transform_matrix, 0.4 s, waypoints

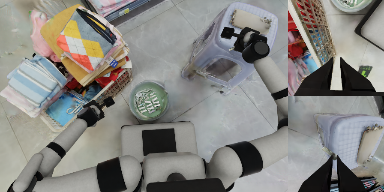R 512 -394 523, 31 -17 -94, 82 -46 35, 10. L 269 325 345, 8 3 -100, -88 -47 -9, 18. Camera 137 86 1249, 22 -2 -98, -8 -100 0
right matrix: 0.490 0.816 0.307 0.512 0.872 -0.460 -0.168 -0.394 0.004 0.350 -0.937 0.523; gripper: 0.010
left matrix: 0.470 -0.879 0.083 0.269 -0.883 -0.469 0.029 0.325 0.013 -0.087 -0.996 0.345; gripper: 0.018

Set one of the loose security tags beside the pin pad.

right matrix: 0.489 0.819 0.301 0.517 0.872 -0.458 -0.173 -0.421 -0.004 0.347 -0.938 0.529; gripper: 0.005
left matrix: 0.453 -0.889 0.072 0.266 -0.892 -0.452 0.025 0.318 0.010 -0.076 -0.997 0.338; gripper: 0.017
